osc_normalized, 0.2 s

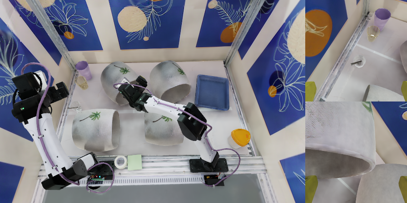R 420 85 197, 89 8 -46, 40 -63 66, 92. L 258 428 383, 67 32 -67, 44 -90 0, 93. Camera -153 -22 988, 50 1 -86, -2 -100 -2

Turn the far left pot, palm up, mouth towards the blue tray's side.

[0.034, -0.011, -0.008, 0.004, -0.006, -0.025, -1.00, 0.000, 0.000, 0.000, 0.000, 0.000, 0.000, -1.00]
